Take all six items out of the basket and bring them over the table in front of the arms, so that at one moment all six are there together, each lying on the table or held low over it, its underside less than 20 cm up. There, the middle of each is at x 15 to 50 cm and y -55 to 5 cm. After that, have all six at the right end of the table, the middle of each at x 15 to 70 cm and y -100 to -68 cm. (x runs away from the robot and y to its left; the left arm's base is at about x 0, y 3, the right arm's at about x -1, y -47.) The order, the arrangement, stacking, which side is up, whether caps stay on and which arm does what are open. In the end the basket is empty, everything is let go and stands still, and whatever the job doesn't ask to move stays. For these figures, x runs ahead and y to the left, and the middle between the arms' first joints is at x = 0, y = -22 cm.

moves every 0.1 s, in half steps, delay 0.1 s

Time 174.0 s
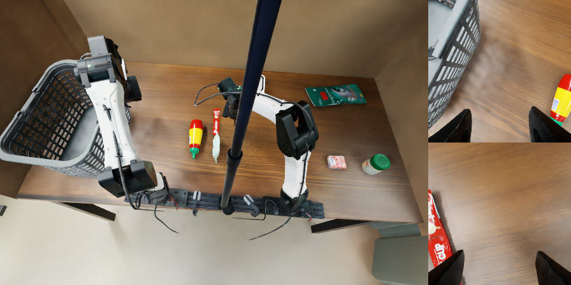C562 R528702390508593535596502473062 L434641363485589543594499534046

R426486528506474496500
R418488529506472496500
R427490520505474494500
R445502514504478494500
R459510513504482496500
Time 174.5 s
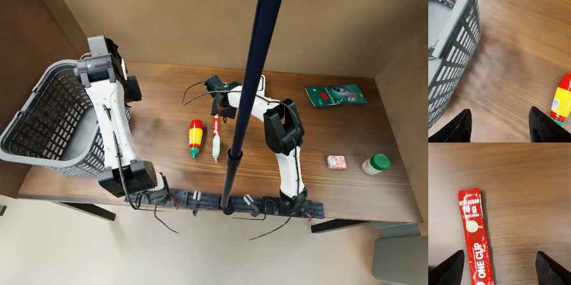C562 R517702395505593537599501484062 L434641363485589543594499534046

R467516511504486496500
R467512511504488498500
R467506511506488498500
R467500513506488500500
R469500513506490500500
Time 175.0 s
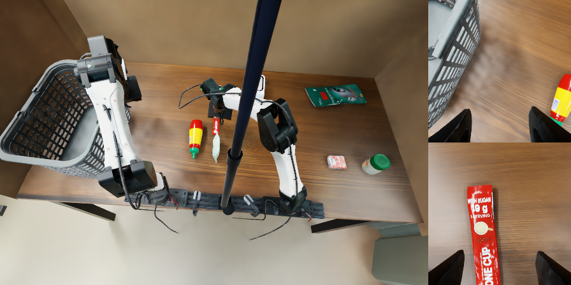C562 R514707396505593537599499489062 L434641363485589543594499534046

R469500511506490500500
R469502511506490500500
R473498508506490500500
R477494508506492500500
R479490508506494500500
